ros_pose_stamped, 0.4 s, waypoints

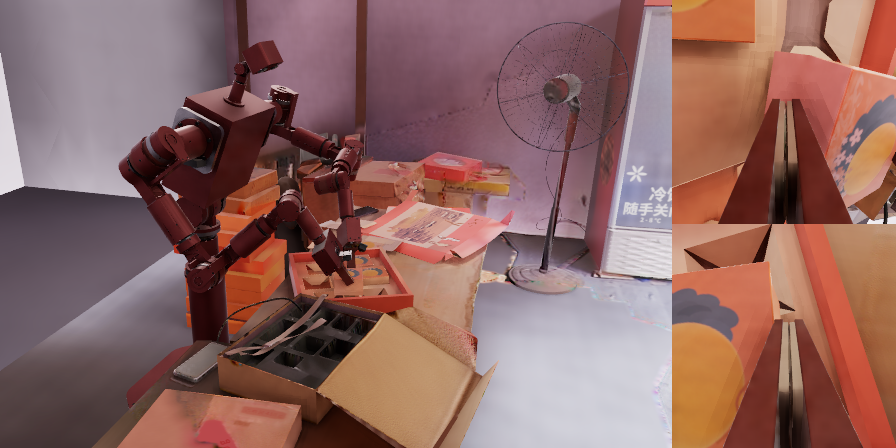R 472 -182 101, 52 17 -84, 25 -97 -4, 0. L 449 -82 89, 27 -51 -82, 46 -68 57, 0. Camera 977 -1679 846, -32 88 -34, 94 34 0
right_pose: {position: {x: 0.4722, y: -0.1825, z: 0.1011}, orientation: {x: -0.951, y: -0.117, z: -0.281, w: 0.057}}
right_gripper: {position: 0.0000}
left_pose: {position: {x: 0.4485, y: -0.0817, z: 0.0890}, orientation: {x: 0.915, y: 0.269, z: 0.060, w: 0.296}}
left_gripper: {position: 0.0000}

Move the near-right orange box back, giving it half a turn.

right_pose: {position: {x: 0.4953, y: -0.1801, z: 0.0978}, orientation: {x: -0.938, y: -0.181, z: -0.282, w: 0.084}}
left_pose: {position: {x: 0.4590, y: -0.0866, z: 0.0872}, orientation: {x: 0.914, y: 0.269, z: 0.064, w: 0.298}}
